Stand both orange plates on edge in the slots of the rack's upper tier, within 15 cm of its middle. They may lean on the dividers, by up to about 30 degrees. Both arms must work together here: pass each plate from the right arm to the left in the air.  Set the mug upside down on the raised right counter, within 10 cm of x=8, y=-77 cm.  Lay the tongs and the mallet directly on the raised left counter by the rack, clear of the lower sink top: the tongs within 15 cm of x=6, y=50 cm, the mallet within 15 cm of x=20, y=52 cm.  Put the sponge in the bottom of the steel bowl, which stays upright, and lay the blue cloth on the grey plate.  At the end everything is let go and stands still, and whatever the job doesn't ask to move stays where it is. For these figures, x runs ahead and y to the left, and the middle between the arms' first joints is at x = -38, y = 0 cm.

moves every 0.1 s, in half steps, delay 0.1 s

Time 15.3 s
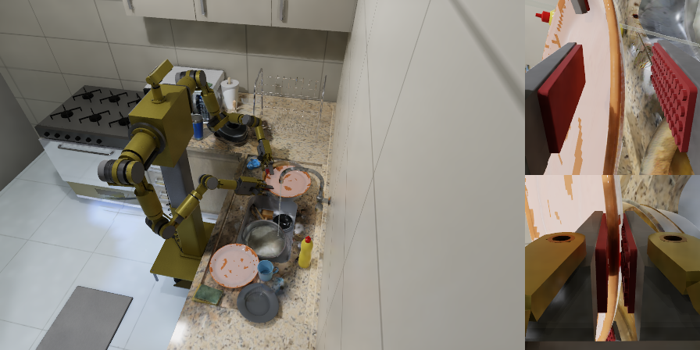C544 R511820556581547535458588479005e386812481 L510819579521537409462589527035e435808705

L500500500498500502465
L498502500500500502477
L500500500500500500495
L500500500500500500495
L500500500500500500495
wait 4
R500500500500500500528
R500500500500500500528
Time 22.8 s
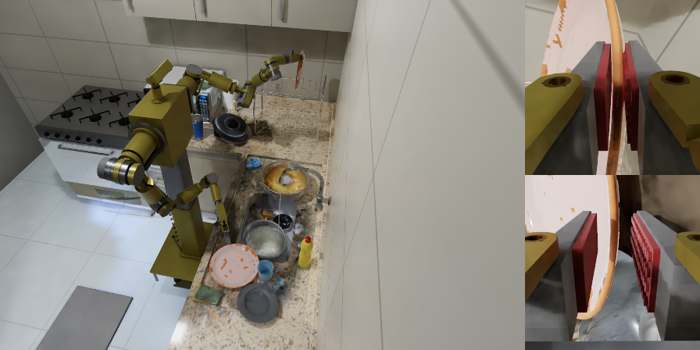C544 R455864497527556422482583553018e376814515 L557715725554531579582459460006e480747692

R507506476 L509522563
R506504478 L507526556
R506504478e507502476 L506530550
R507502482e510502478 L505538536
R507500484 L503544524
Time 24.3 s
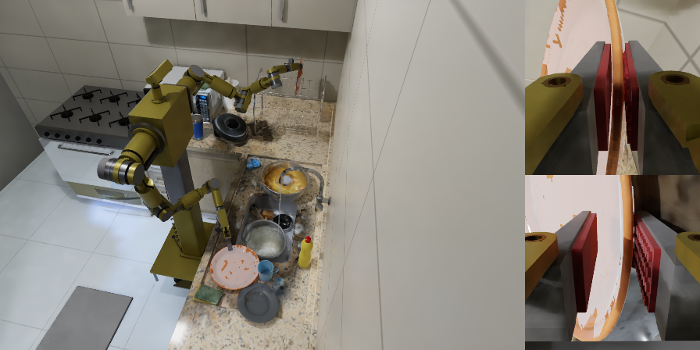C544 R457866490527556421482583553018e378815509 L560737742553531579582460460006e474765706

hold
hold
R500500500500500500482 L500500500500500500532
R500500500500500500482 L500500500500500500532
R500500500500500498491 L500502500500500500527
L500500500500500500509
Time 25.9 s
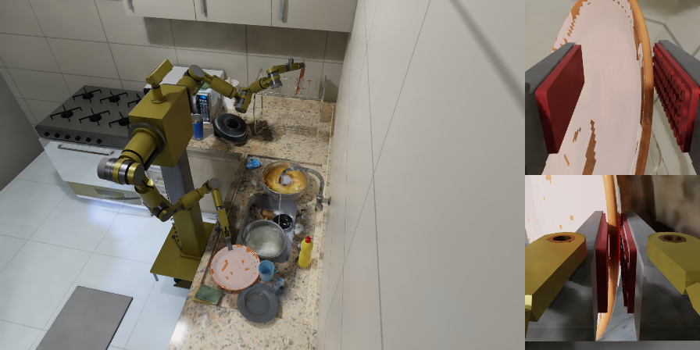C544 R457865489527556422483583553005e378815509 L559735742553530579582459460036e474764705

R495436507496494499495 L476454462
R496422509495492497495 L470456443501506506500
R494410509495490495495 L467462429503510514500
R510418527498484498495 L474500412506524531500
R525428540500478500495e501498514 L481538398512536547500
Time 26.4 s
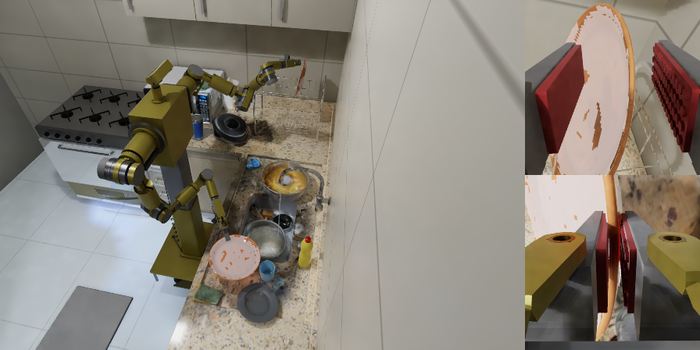C544 R456846492534552422479585548005e377815507 L551726728555534576583469454036e477757698

R544456554504472501495e496498519 L484550395514540548500
R554488564507468505495 L484550393516542546500
R559496567507464507495 L482550395517544543500
R560496565507464505495 L482552395517546541500
R560494563505464503495e495500507 L482552395516548540500
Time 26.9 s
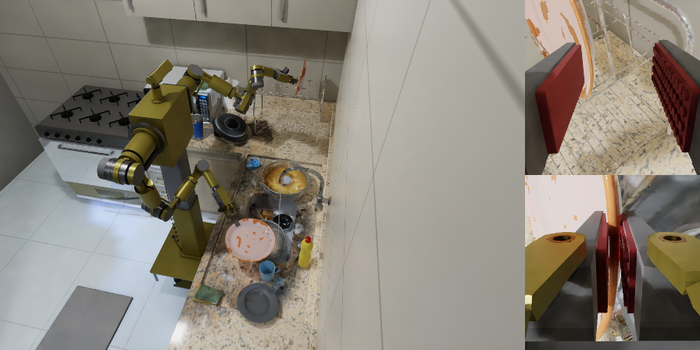C544 R469838509553557438461582542005e379815509 L546740699563551559562513422036e478756689

R560494563505464503495e492500510 L481552396518550539500
R556494562505464503495 L481552396519552535500
R555490560504462501495 L482552395519554531500
R554486556504462499495 L485554397518556529500
R552484555502462500495e496502489 L486554401515556525500
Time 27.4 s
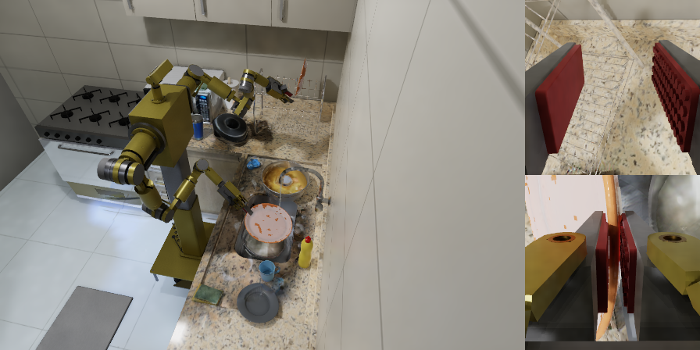C544 R485836527570561464445579528005e380815506 L541755670567565536508543410036e477759681

R549482551502462498495e490504490 L486556403515556521500
R545484550503462495495 L486556403514558520500
R544480546501462494495 L489556406513560516500
R543478542499464494495e504500471 L492554410510560510500
R541476539498462492495e499500474 L492556410509560506500
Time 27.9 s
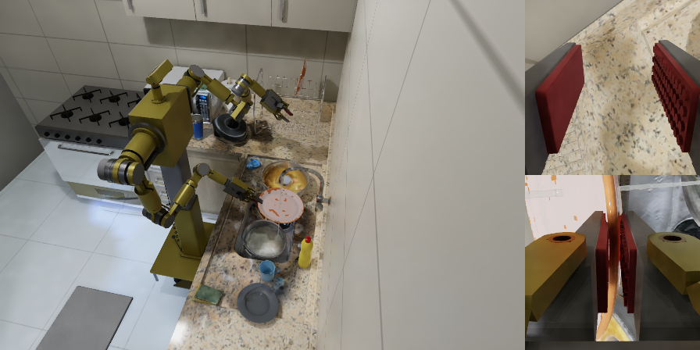C544 R498831542581559494441581505005e382815498 L538770642567574507450551430036e474766680

R538474537500464492495 L495558415509560504500
R536470535500464490495 L498560419506558501500
R537468531500464488495 L498558423504558497500
R532470524500468488495e505494466 L499560427501558496500
R526470519500472488496e501496477 L504560430498554492500
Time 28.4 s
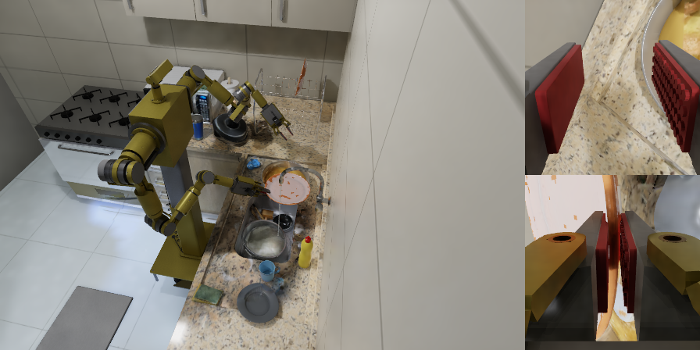C544 R508824553582551524451586485005e386812485 L537785618561574472421555473036e470775691

R515480515503482493496 L505560436496552489500
R511488506499490496496 L505560438493552487500
R506494501 L486560452492550483500
Re488508519 L466556464490548482500
Re483510524 L449554470488548480500
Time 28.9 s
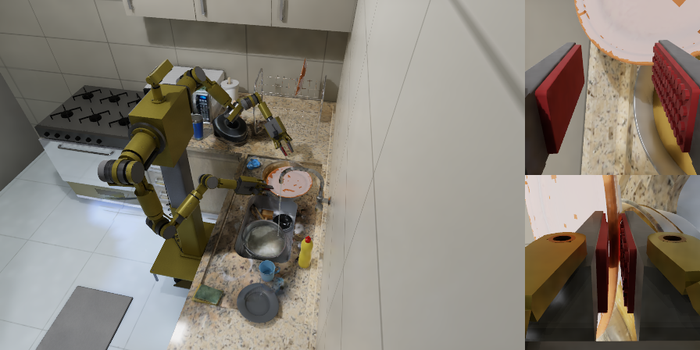C544 R511820556581547534458588479005e387811481 L535799600548563439426566511036e461786708

L438554476487546478500
L428550480485544477500
L423548485483540477500
L431544494488532480500
Re488508519 L440536496490524484500
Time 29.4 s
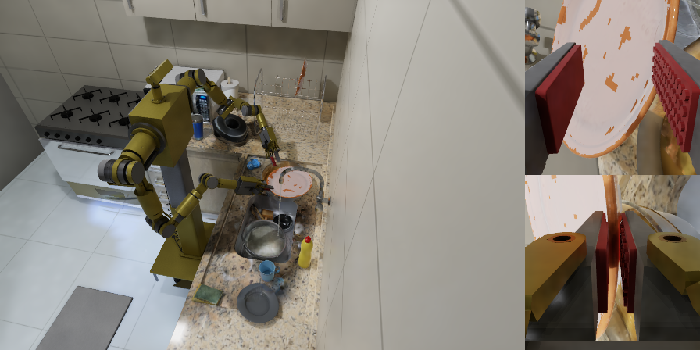C544 R511820556581547534458588479005e386812484 L517810593528543414453584526036e448791727

Re486508521 L459524498492516489500
L474516501495510495500e497486523
L488508500
L498504502
L500498500
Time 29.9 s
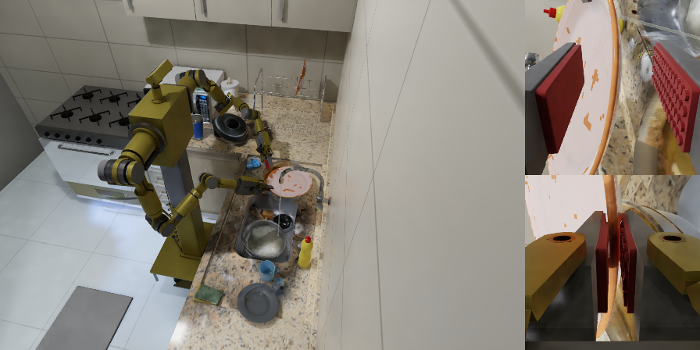C544 R511820556581547534458588479005e385813486 L509815593521536409463589526036e445789734

hold
hold
hold
hold
L501502494
L503504487
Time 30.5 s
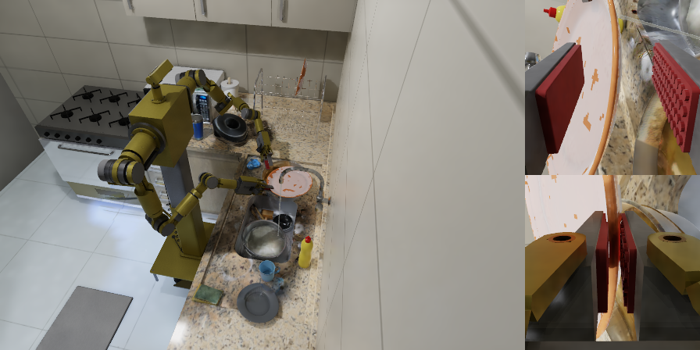C544 R511820556581547534458588479005e384813486 L509815593521536409463589527036e445790733

L507508474496500501500
L509512463
L507512464
L507510466
L506510468
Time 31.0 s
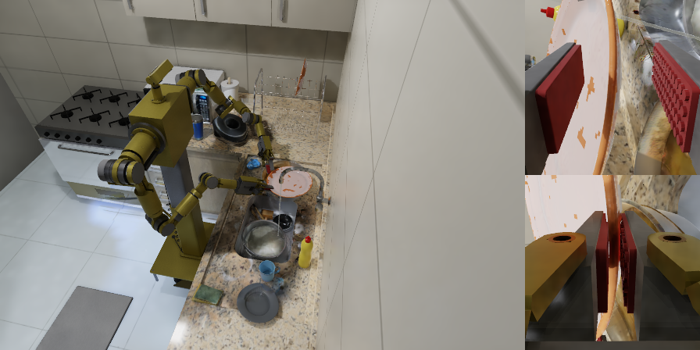C544 R511820556581547534458588479005e384813486 L511819585521535409462589526036e447792727

L506510468
L505508474
L504504481
L502502491
hold
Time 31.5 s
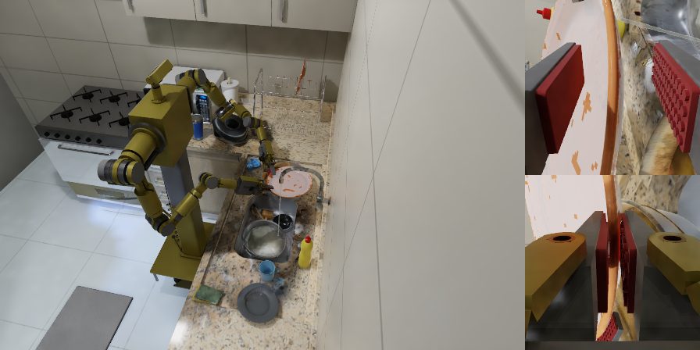C544 R511820556581547534458588479005e384813486 L512821579521535409462589526036e449794721

hold
hold
L500500500500500500464
L500500500500500500464
L500500500500500500476
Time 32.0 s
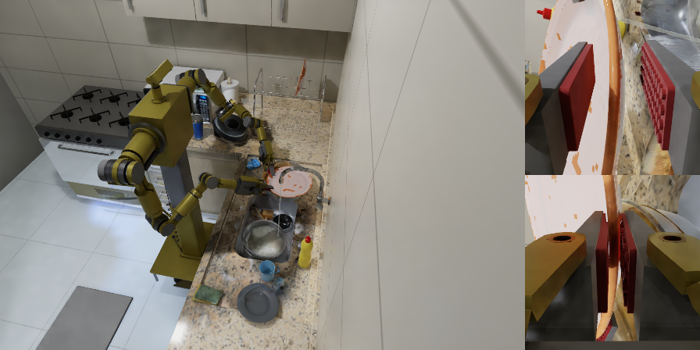C544 R511820556581547534458588479005e384813486 L512821579521535409462589525015e449794721

L500500500500500500495
L500500500500500500495
L500500500500500500495
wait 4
R500500500500500500540
R500500500500500500540
R500500500500500500540
R500502500500500500540
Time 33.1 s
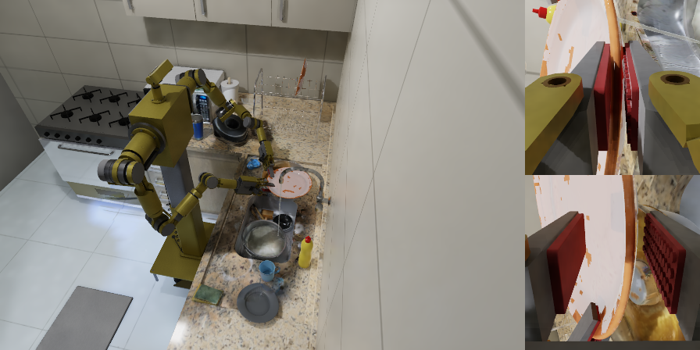C544 R511820556581547534458588479038e384813486 L512822579521536409461588526006e449794721

R500502500500500500538
R500500500500500500526
R500500500500500500511
hold
hold
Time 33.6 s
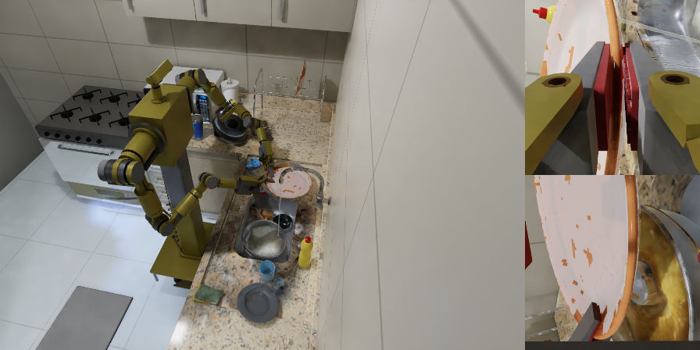C544 R512819556582546535458589479082e384813486 L512822579521536409462589526006e449794721

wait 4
R491496496
R484492493
R468484484
R452476475498500502500
R463504448485498515500e516492480 L506496501501496504495
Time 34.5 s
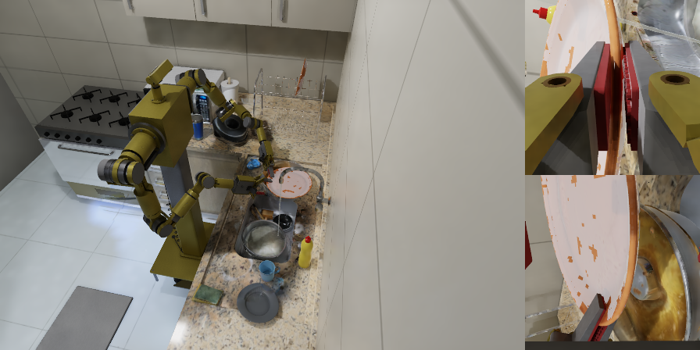C544 R507816553582547534458588480082e383813484 L512822579521536409462589526006e449794720

R478530425473496528500e556474472 L511492504504492507495
R486530413470494533500 L524482509507486513495
R486532411470492533500 L536472515510478518495
R474526405470492531500 L545458521513470524495
R459524400472492532500 L553452528514462528495
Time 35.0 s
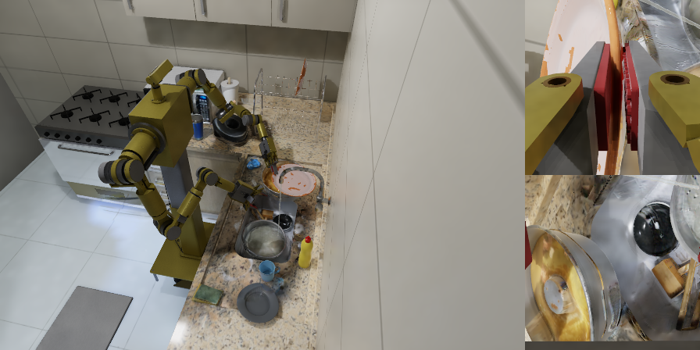C544 R498825532562575523438565456082e396805475 L518818583529546416445580525006e450795716

R456522397475488528500 L551440530512456526495
R456524395476486523500 L546440535512454528495
R456526395478484521500e496476450 L539440539509454525495
R454526395482482520500e487480448 L533438542509452523495
R454528397485482517500 L522440548508450521495e547450439
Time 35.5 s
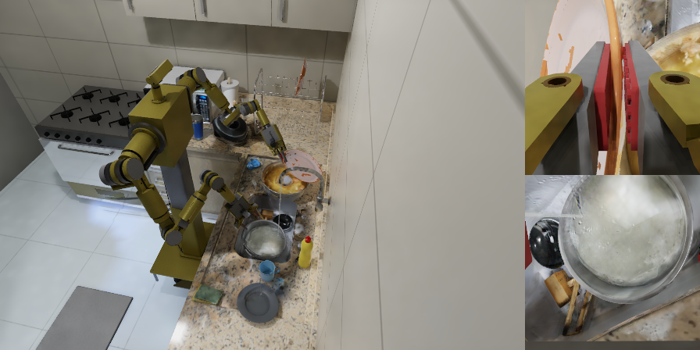C544 R486833504539591510433536435082e401796460 L531804594546566440419559502006e458790700

R455528393485482515500 L517438554508448517495e545446442
R455528393484482513500 L503438563507448515495
R455528393486480513500 L488438572505446513495
R453530391490478512500 L484438573502444510495
R453530393490478510500 L487438574501444506495
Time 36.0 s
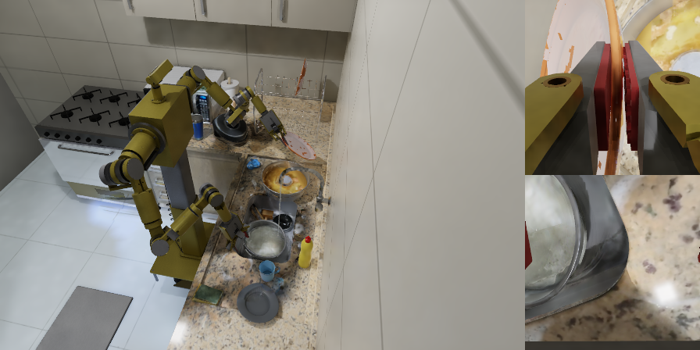C544 R474840476525597504445517418082e391789443 L532789613557577474420546461006e468778683

R444526395490478510500 L488436572498444502495
R437522401492478510500 L491436573498442500495
R429520402494478509500 L492434571497442496495
R425520405494478509500 L494434571494442493495e519440476
R425518411494480509500e430474467 L498432570494442489495e520440488
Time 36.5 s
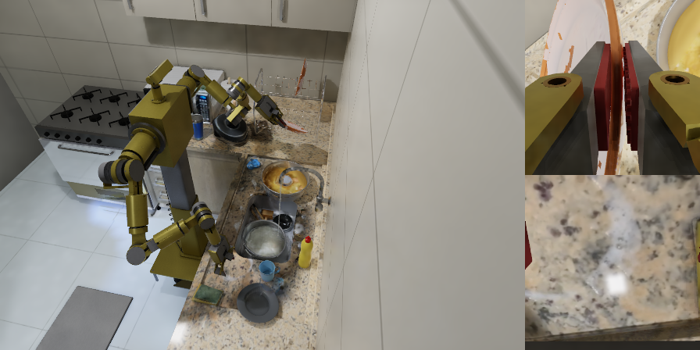C544 R457847449516599501465507407082e374781428 L529771634563578507454544423006e472765670

R426514417494480509500e433474473 L501430575495442487495
R437512433495484507500 L500430571490442482495
R446508446495488505500 L502432569489442478495
R462506465497492505500 L506432568488444474495
R478504480498494502500 L510430567488446470495
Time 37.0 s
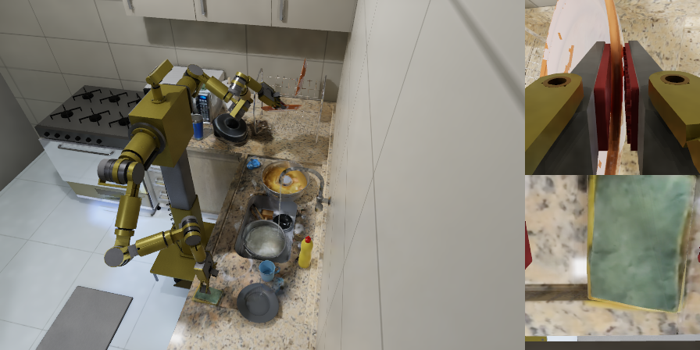C544 R441850431509600499480501402082e359774422 L530752654563568537510539409006e475752667

R492500491e491476488 L512428567487448466495
Re497474486 L513426565486448462495
R497500496 L515426564486450460495
L517426564485454458495
L517426564486456454495
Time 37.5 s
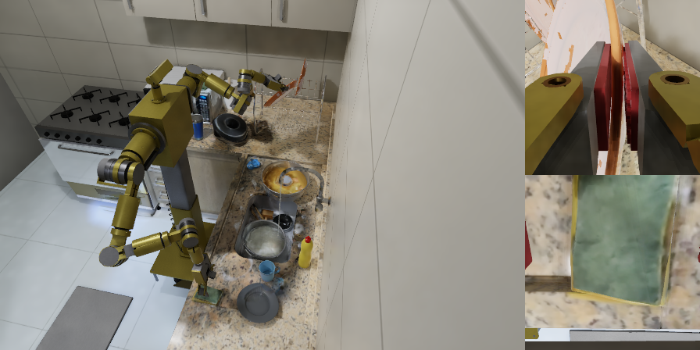C544 R439850429509600498482500402082e357770420 L534732671561553559563513424006e477743668

Re502482491 L515426562486458452495
Re502478489 L516428566486460450495
L517428572487462448495
L520446586492472459495
L520462598494480471495e507516543
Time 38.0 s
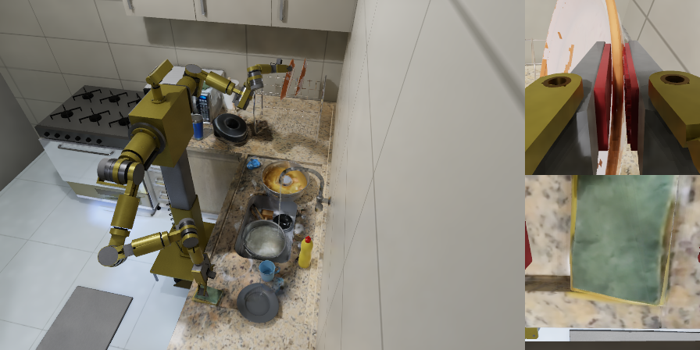C544 R439850429509600498482500402082e357768419 L539713690556534575583469453006e479738673

L517484591497488484495e504524540
Re502476489 L513506573
Re502474489 L508506549
L504502530
L501502514
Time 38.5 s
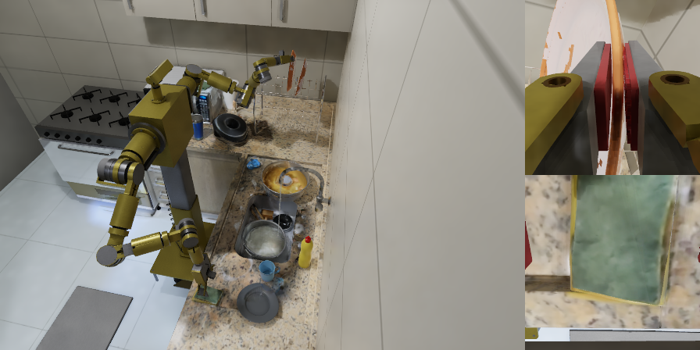C544 R439850429509600498482500402082e357765417 L543710709553530579582460460006e480741684

L499502504e498508492
Le498506488
hold
hold
hold
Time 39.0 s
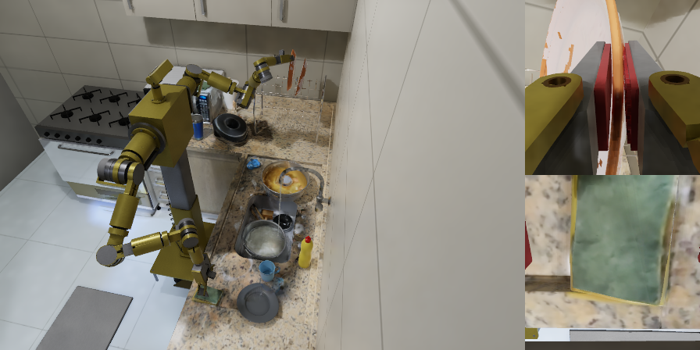C544 R439850429509600498482500402082e357765417 L543710711553530579582460460006e480743684

hold
hold
R496510501 L504504507
R494520499500502500500 L506508517
R485542499500504502500 L508514537
R479560498500506502500 L513520554500502502495
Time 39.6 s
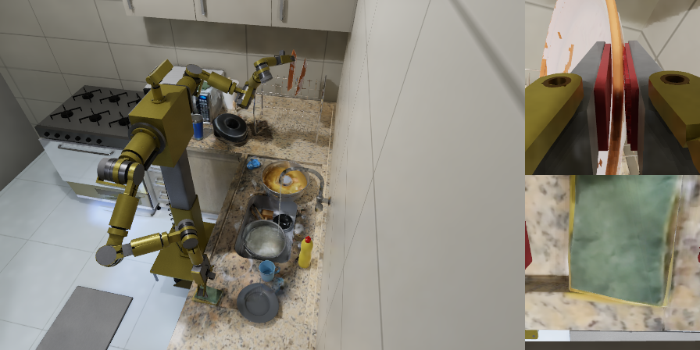C544 R438853429509600498481500402082e356766418 L544711713554530579582460460006e480744686

R484556499 L513524565
R490546500e492506502 L512524569e492538540
R497534507e498500498 L512522567e490536539
R498524509 L511524565
R502510518 L509526563
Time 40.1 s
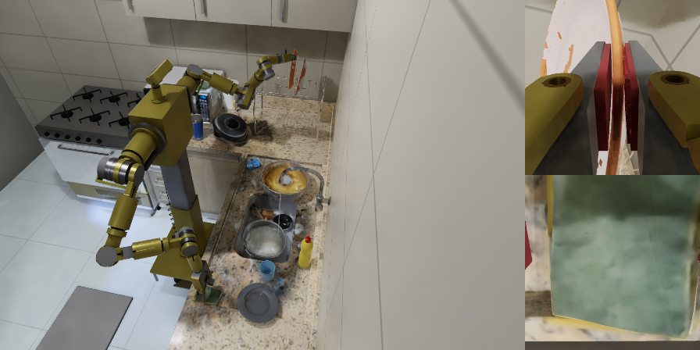C544 R436866430508600498479500402082e354769419 L548717730554531578582460459006e479752697

R505502524 L508530558
R506508517 L505536544
R502514510 L503544532
R500516502 L502546518
R500518498 L500548508
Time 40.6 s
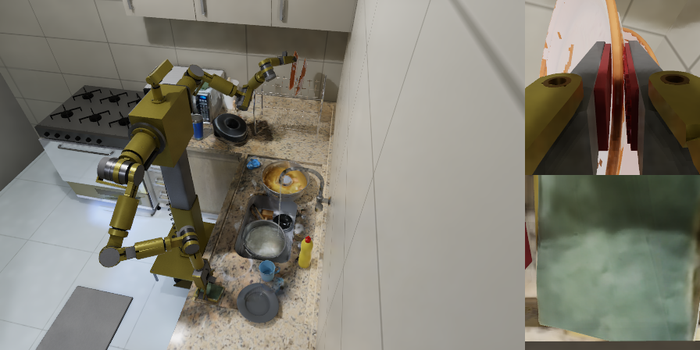C544 R436868433508600498479500402082e355772420 L550727742554531578582460459006e475761706

R500510498e499490494 L499538504
Re500486492 L498528502
L498522500
L498520500
L500516500
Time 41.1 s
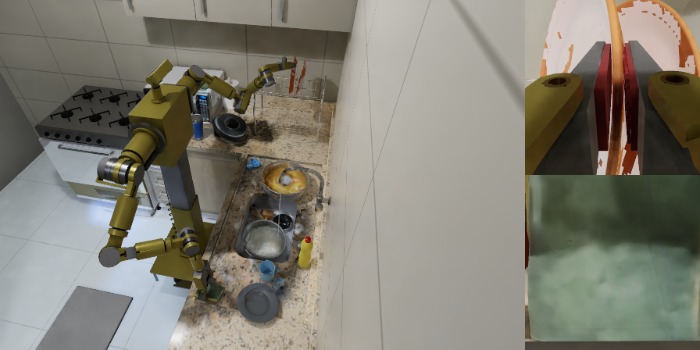C544 R436870433508600499479500402082e356771420 L549735742554531578582461459006e472768708

L500514500
L500508500
hold
hold
hold
R500500500500502500460 L500502500500500498532
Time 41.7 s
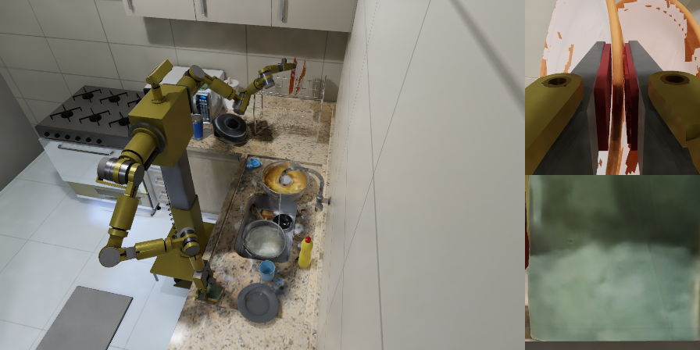C544 R436870433508600499479500402082e356771420 L549737743554530578582460459006e471769708

R500500500500502500460 L500502500500500498532
R500500500500500500460 L500502500500500500527
R500500500500500500460 L500500500500500500509
R500500500500500500460
hold
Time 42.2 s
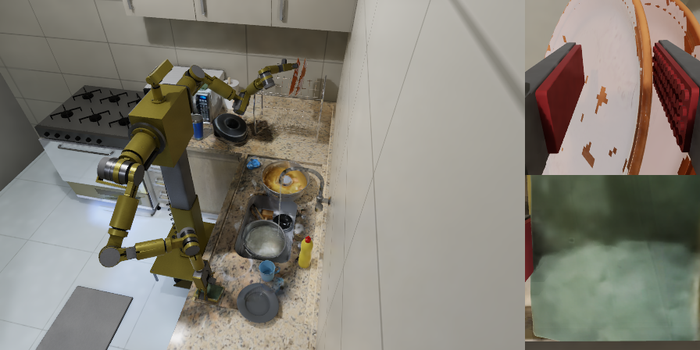C544 R436870434508600499478501402072e356771420 L550737742555530578582460459036e471770708

hold
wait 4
R500490500 L495492495500500500517
R500480500 L491486488500500500517
R500458500 L485470475500500500512
R500438500 L476456464
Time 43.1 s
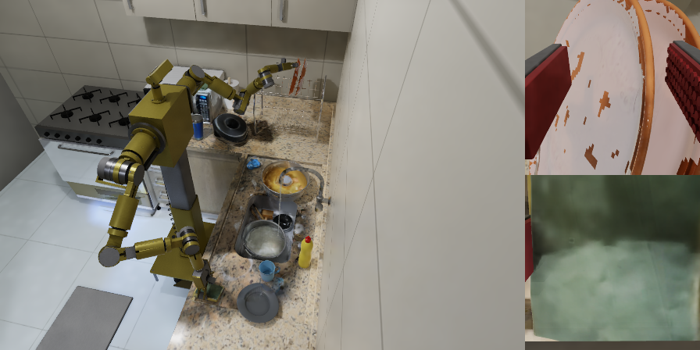C544 R436867433508600499478500402072e356770419 L548735741554530579582460459051e472768707

R517424515 L471458449500506508500
R532416534500498498490 L468468435501510516500
R554448564501494496490 L479514429502522530500
R569484588501494496490 L489560429505532546500
R576498603501494496490 L490574433506536550500
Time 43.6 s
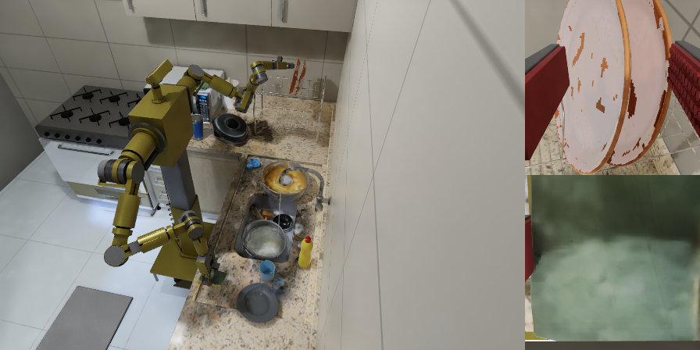C544 R444851443509600499480500402072e365768419 L541732726557539572582477448052e476760699

R576504603501492496490 L490576433506538548500
R572506602502492498490 L492576432505540544500
R570506604502494498490 L490578433505544544500
R568504602500494498490 L488576433507546542500
R569504604501492496490 L488576433506546540500
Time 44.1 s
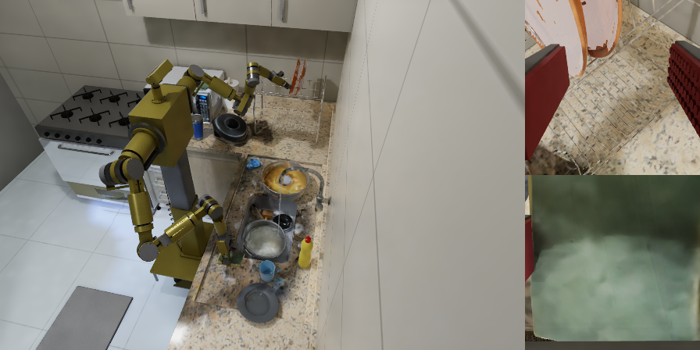C544 R462853470511599499485501401072e389780433 L538753707558562553557515419052e475764695

R569504604501492496490 L486576433506548538500
R564504603500494498490 L485576436505550536500
R563502606500494498490 L481578439506552531500e481538488
R563502606502492498490 L477578439506554531500e480540490
R560504604502492498490e555512599 L473580440506554529500
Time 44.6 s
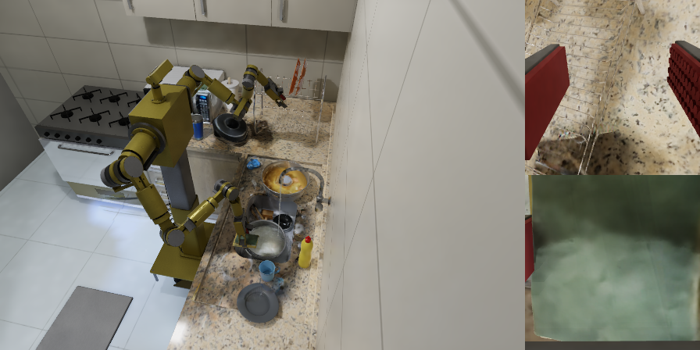C544 R480854497513599499491500400072e409784454 L533774689554579529503533406052e471772692

R559504606500494498490e550512606 L470578445506554527500
R558528604502494498490 L467578448506556527500
R558546592502494498490 L463576448505558525500
R544574562 L458576454505558524500
R534600536e500520571 L456576456503558524500
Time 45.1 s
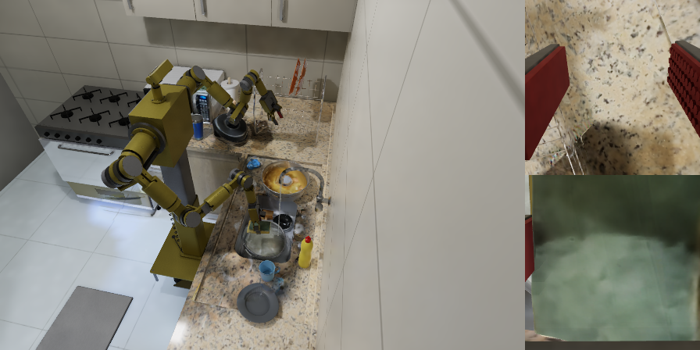C544 R496862522516599501496501400072e421785478 L524796673541591507444531423052e466782694

R522608518e495522562 L451578459502558522500
R515606513 L447576462502558520500
R511586502 L440578465502560520500
R506566501 L438576468500560520500
R502550502 L433576471498560519500
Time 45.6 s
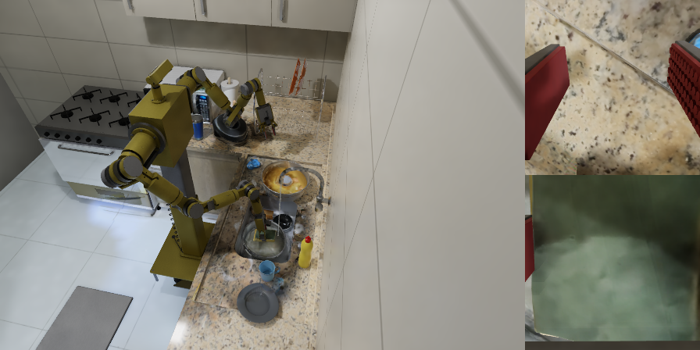C544 R502888525516599500496501400072e422787491 L510816661521597490406517469052e458790700

R498538500 L430574476495560517500
R500530500 L428574476495560517500
R500522500 L428574476493560516500
R500510500 L428572476489558515500
L430568478486554513500
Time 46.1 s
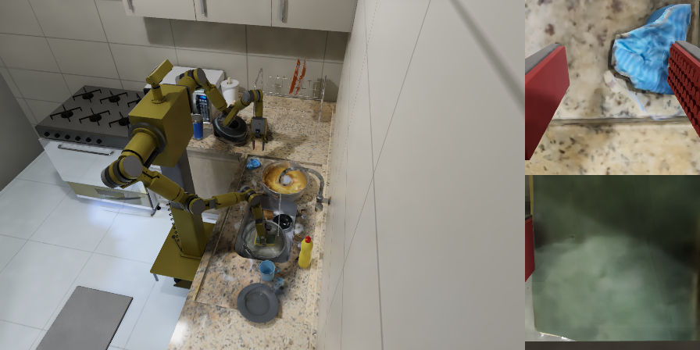C544 R503897525515599500496501400072e423786496 L491836653496598478404502528052e449797708

L441556484488544511500
L452546487489534508500
L470532492493522506500
L481520496496512503500e495500513
L491508498498506500500
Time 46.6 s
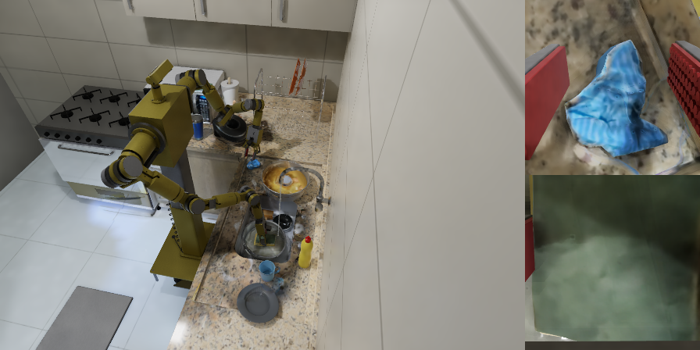C544 R503897525515599500496501400072e423786496 L478848649480594473419500558052e443801713

hold
hold
hold
R500500500500500498514 L500510500502502500500
R500500500500500500512 L498518498504502497500
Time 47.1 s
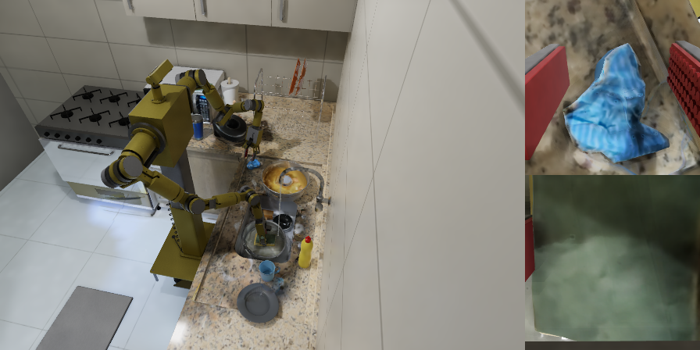C544 R503897525516599500497501400072e423786496 L478849649480594473420500560052e443800714

R498500502500500500511 L493538497509502492500
R500500500498500498506 L491558498514504489500
L492556502511504494500
L499548504507504496500
L501538506
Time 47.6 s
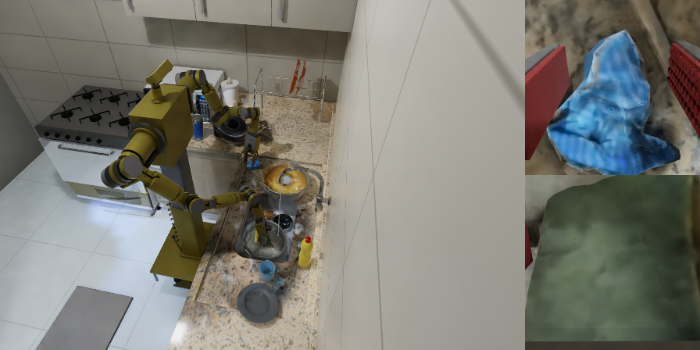C544 R503897525516599500497500400081e422786496 L477861650486597482422500562052e440803714

L504530507
L504524507
L503518505
L500500500
L500500500500500500500
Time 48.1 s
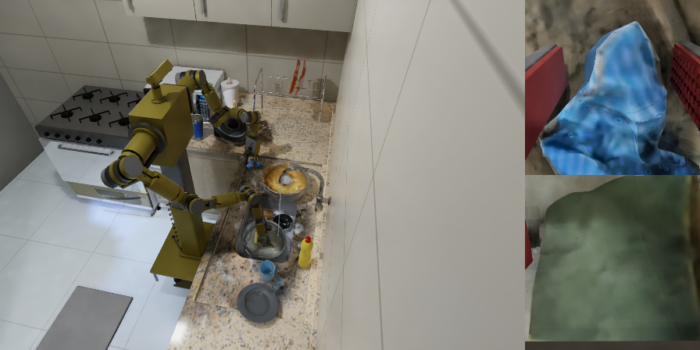C544 R503897525516599500497500400081e422786496 L477865650486597482422500563055e438804715

L504502499
L500494500
hold
hold
hold
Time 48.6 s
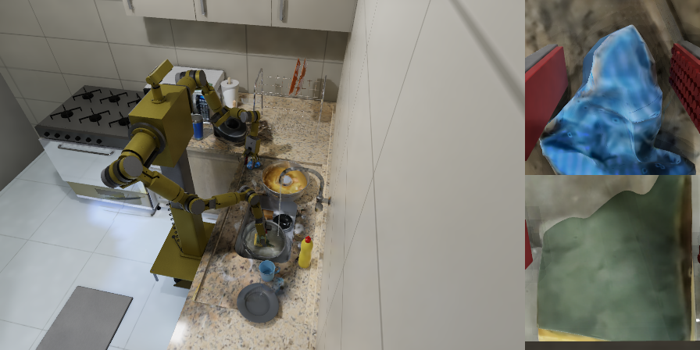C544 R503897525516599500497500400081e422786496 L477865649486597482422501563054e439803714

hold
hold
L504504499
L510508500
L507514503
L502516502
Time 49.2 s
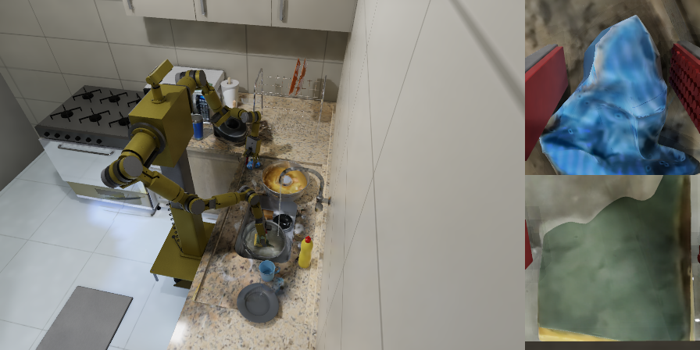C544 R503897525516599500497500400081e422786496 L479866650486597482422500563054e439803714

L500510502
hold
hold
hold
L500500500500500500460
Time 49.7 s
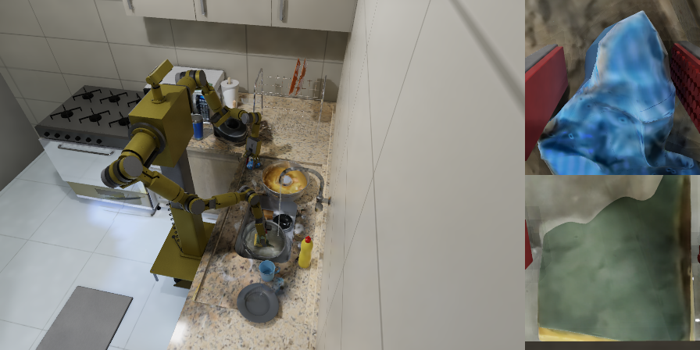C544 R503897525516599500497500400081e422786496 L479867650486597482422501563054e439803714

L500500500500500500460
L500500500500500500460
L500500500500500500471
L500500500500500500471
L500500500500500500471
